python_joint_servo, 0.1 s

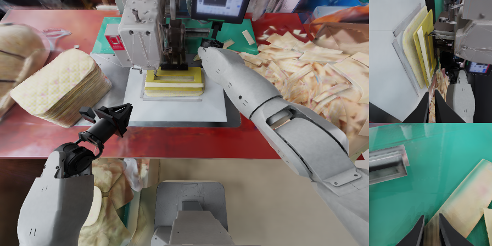R joints -43 -3 40 41 -51 -12 -38, 870 -80 19, 81 -20 -55, -26 -96 -4, 16. L joints -26 16 9 -120 114 24 -25, 468 250 110, 86 -40 -31, 30 -8 95, 7. Camera 261 54 516, 35 0 -94, 1 -100 0
right.servo_j([-0.753, -0.049, 0.691, 0.710, -0.882, -0.210, -0.657])
right.gripper.move(0.016)
left.servo_j([-0.458, 0.285, 0.150, -2.102, 1.990, 0.411, -0.430])
left.gripper.move(0.007)

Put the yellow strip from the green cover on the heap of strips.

right.servo_j([-0.735, -0.059, 0.688, 0.735, -0.887, -0.223, -0.667])
right.gripper.move(0.017)
left.gripper.move(0.006)
